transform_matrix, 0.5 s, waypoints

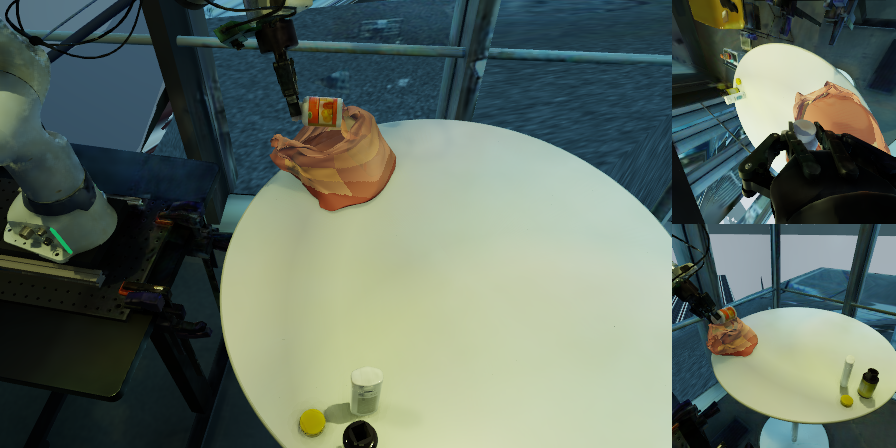R 428 206 190, 35 -53 -77, -16 78 -61, 40. Camera 655 -604 862, -11 63 -77, 98 18 0
matrix: -0.924 -0.162 0.346 0.428 -0.336 0.777 -0.532 0.206 -0.182 -0.608 -0.773 0.190; gripper: 0.040

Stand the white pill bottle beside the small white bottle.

matrix: -0.666 -0.676 0.314 0.507 -0.628 0.281 -0.726 0.048 0.402 -0.681 -0.612 0.203; gripper: 0.000
